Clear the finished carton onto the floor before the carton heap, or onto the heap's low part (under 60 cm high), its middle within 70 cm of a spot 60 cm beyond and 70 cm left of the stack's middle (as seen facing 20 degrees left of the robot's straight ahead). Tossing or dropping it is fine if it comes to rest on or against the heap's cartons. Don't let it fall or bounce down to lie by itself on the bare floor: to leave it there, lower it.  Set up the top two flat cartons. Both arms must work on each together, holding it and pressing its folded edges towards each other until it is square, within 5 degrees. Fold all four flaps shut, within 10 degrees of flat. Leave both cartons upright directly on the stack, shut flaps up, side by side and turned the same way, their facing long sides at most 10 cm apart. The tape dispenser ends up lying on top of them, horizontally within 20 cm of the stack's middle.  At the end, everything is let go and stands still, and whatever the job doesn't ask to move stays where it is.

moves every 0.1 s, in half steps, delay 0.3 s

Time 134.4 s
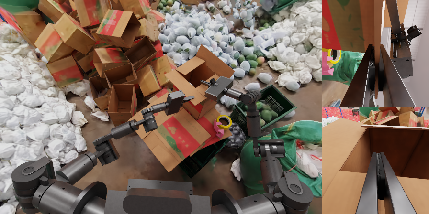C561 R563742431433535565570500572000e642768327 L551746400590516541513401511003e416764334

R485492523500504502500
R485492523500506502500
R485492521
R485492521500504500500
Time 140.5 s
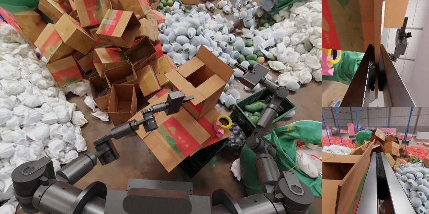C561 R615723449430504571571500571000e634760333 L551746400590516541513401510024e416764334

R490518505 L500496500
R488522509 L500496502
R488524509 L502494502
R490518505 L502496500
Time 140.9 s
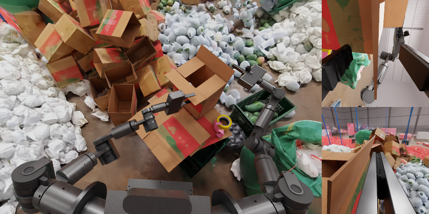C561 R613727450430504571571500571000e633762333 L551745400590517541514401510059e416764334

R490510499 L502486500502500502500
R490508493 L504474502e499480518
R489510491 L506470504504502500500e499478520
R490510493 L504472506
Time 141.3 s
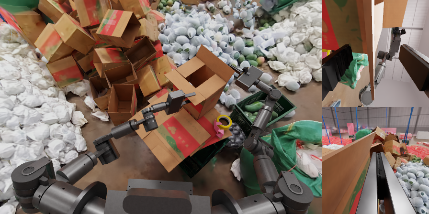C561 R610731451429504571571500571000e631764331 L551743401589517541514402510059e417762335

R490510493 L504472504504500502500
R492508492 L506474502
R485502489 L508474502502498500500
R481494485 L510474503502496500500
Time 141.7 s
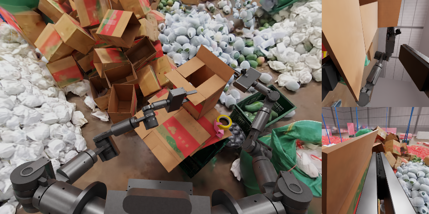C561 R608733449429504571571500571000e630766330 L552738401590517541515401508059e417758337

R479494483 L512474503500496500500
R485496489 L508482502
R485498491498500498500 L510484503502496500500
R483498489496500496500e504508494 L517480509502494500500
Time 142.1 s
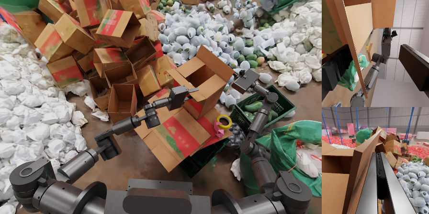C561 R605732446430503571571500570000e628768328 L554733402589517543515401508059e421756338

R483498487496500496500e506508494 L518478507500494498500e516476507
R489498491 L512486505e505480510
R490500493498500498500 L515492509502498502500
R487500491496500496500 L521490511502496500500
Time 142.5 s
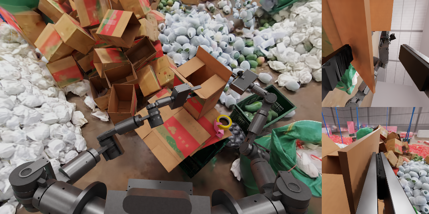C561 R601732443430506571571500570000e627769327 L558729404587516547514401508059e425752337

R485500489 L523488511500494498500
R490500493 L516492507
R490502493496500496500 L516494507502496500500e510478505
R485504489496500496500 L521498513e514476503
